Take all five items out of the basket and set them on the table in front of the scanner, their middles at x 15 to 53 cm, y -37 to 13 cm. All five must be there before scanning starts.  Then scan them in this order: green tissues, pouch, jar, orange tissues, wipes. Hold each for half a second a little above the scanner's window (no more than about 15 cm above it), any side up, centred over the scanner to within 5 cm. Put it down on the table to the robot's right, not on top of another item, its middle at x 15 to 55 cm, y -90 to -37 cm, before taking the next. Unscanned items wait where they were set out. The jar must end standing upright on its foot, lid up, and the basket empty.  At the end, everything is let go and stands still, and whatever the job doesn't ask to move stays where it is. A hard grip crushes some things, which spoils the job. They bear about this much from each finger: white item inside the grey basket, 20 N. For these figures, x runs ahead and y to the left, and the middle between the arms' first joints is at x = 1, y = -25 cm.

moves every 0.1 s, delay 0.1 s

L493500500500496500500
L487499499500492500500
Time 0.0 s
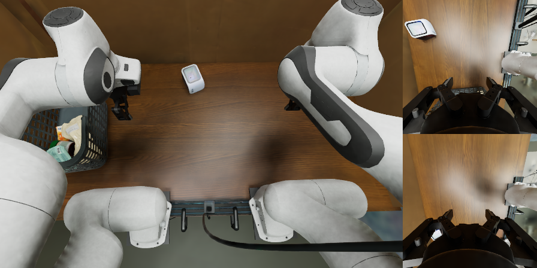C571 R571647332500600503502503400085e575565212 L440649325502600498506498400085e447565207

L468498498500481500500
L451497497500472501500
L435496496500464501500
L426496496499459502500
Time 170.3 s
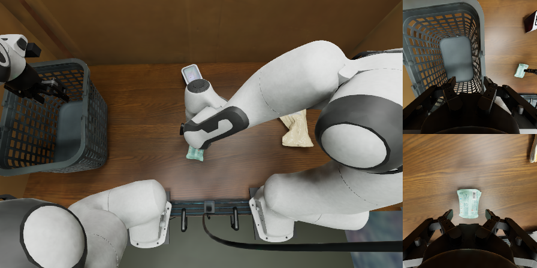C571 R495709314497598480599500486085e564563281 L381641326500600500600500504072e444558226

hold
hold
hold
hold
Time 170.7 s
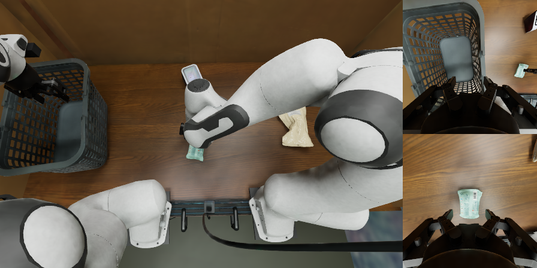C571 R495709314496598479599501486085e565564283 L381641326500600500600500504072e444558226

R500506498
R499512496
R498526491
R496537486
R497544484
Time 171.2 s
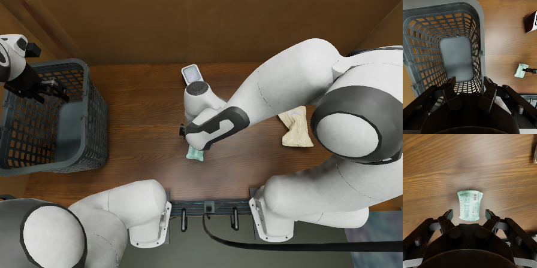C571 R495712314497598481599500486085e564566285 L381641326500600500600500504072e444558226

R497546483
R498537487
R498528491
R497515497
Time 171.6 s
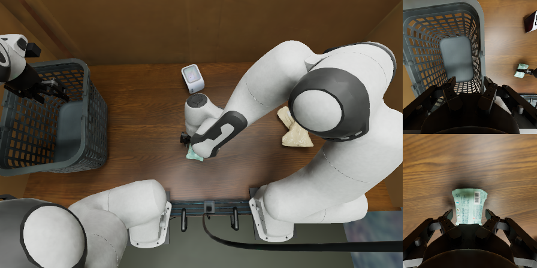C571 R495725309497598480599500486085e560572295 L381641326500600500600500504072e444558226

R497506502
R496501504501500500460
R497499504501500500460
R498499503501500500460
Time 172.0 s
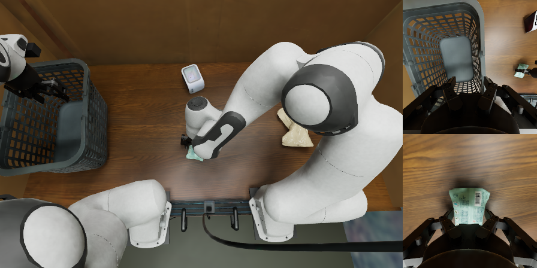C571 R494727308497598479599500486077e559574297 L381641326500600500600500504072e444558226

R501500502500500500470
R502499500499500500476
R503499500499500500477
R503499500499500499477
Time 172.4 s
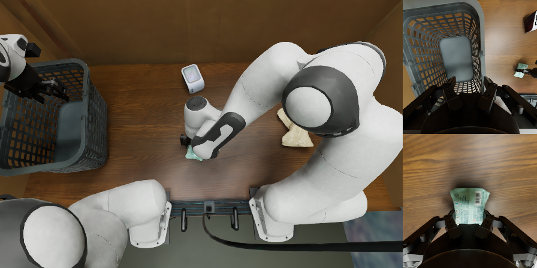C571 R493726309497598480599501487065e559573296 L381641326500600500600500504072e444558226

R503499500499500499477
R503499500
R503499500
R503499500
R503499500
R503499500
R503499500
R503500500
R503500500
R503500500
R503500500
R503500500
R503500500
R503492501
R503484503
R502462509501500499490
R503440515
R505424530504498498490
R509417542506497497490
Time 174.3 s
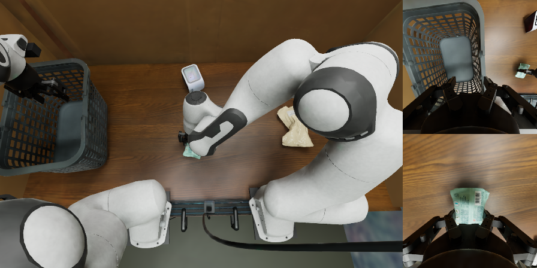C571 R491718311494598479599503485064e562570292 L381641326500600500600500504072e444558226

R512427557508496495490
R512439566509495495490
R509458574508495496490
R505473578505495497490
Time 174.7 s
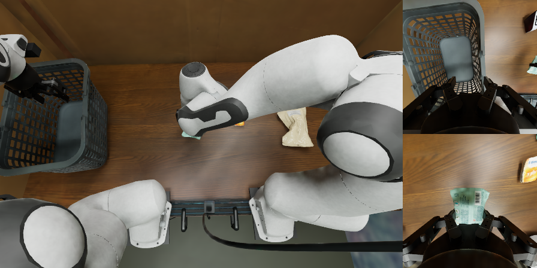C571 R491699327496599488599503487064e564562278 L381641326500600500600500504072e444558226

R503487583504496497490
R499497584502497498490
R493502584501497499490
R489504584501497499490
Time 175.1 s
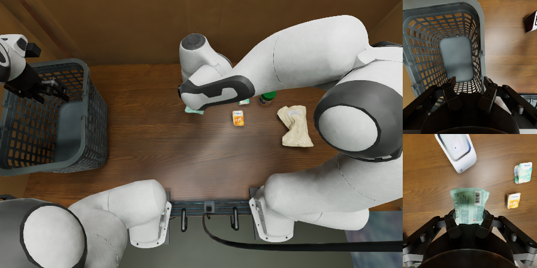C571 R494691356499600500600501491064e567566286 L381641326500600500600500504072e444558226

R487503583501498499490
R487501581501498499490
R488499571501498499490
R489498561501497499490e486533532
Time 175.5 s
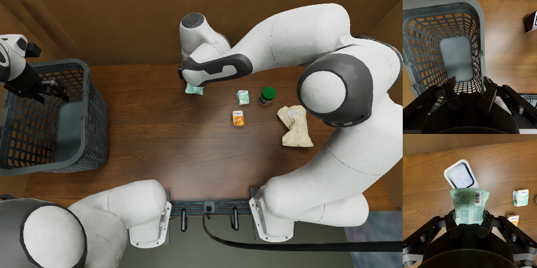C571 R493692381499600504600501492064e567576301 L381641326500600500600500504072e444558226

R490497544500497499490e486525522
R491495531500497499490
R492494517499497499490
R494492508499496498490
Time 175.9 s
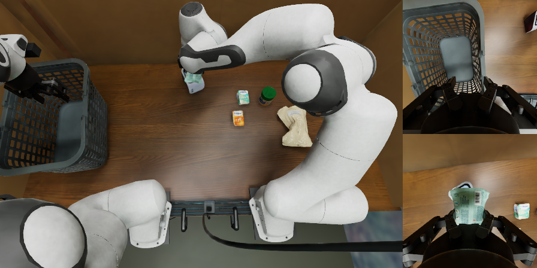C571 R492693394499600506600502492064e565583309 L381641326500600500600500504072e444558226

R496492503499496498490
R497492502499497498490
R498492501499497499490
R498492501499497499490
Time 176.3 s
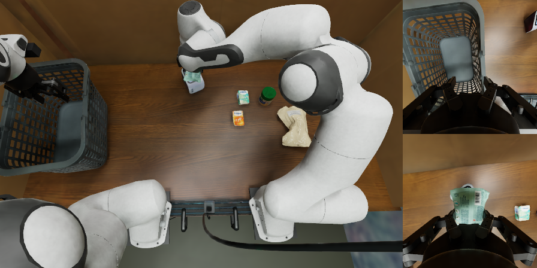C571 R491693396500600506600501493064e564584310 L381641326500600500600500504072e444558226

R498493501
R498495500
R498497498
R499499498
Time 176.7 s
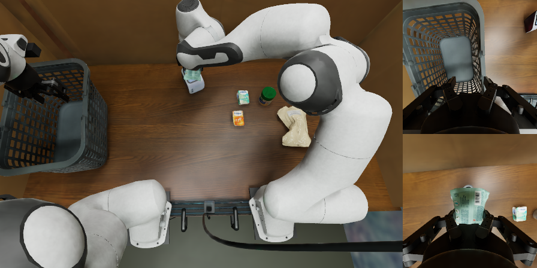C571 R491692396501600506600500495064e563584309 L381641326500600500600500504072e444558226

R499500497
R499500498
R499500498
R499500498
R499500498
hold
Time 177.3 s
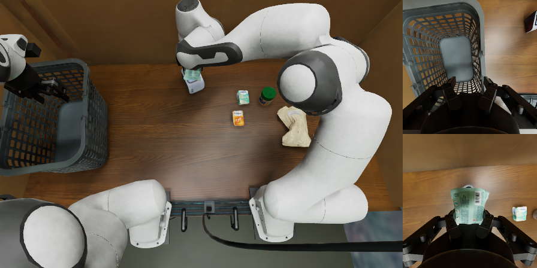C571 R490692396500600506600500495064e563584309 L381641326500600500600500504072e444558226

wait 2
R508500494499500500490
R516500489
R537501476496499500490
R557501464495499500490
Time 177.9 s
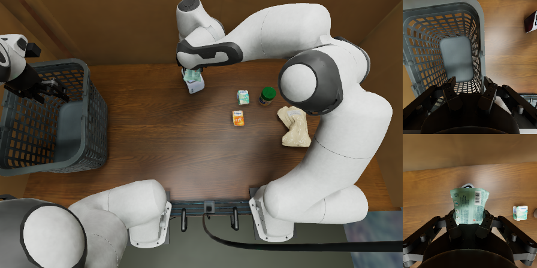C571 R491692395500600504600500495064e565583309 L381641326500600500600500504072e444558226

R576499453495498499490
R586498446496498499490
R589498441497498499490
R590499438497498499490
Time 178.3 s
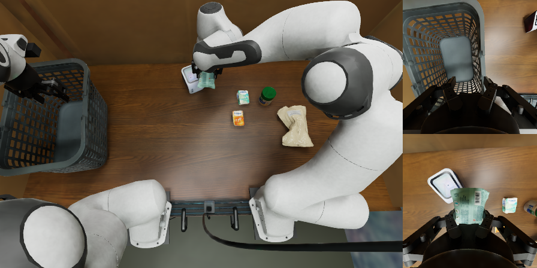C571 R510694384499600494600501497064e573576302 L381641326500600500600500504072e444558226

R590499437497498498490
R591500438498498498490
R590503439498498497490
R591506440498498496490
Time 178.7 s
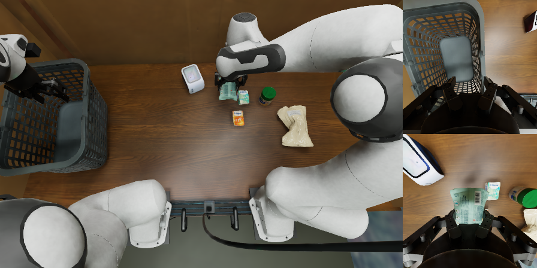C571 R534694367497599485600503500064e578566288 L381641326500600500600500504072e444558226

R588517442498498496490
R585527445498498496490
R574543452499499497490
R564554459
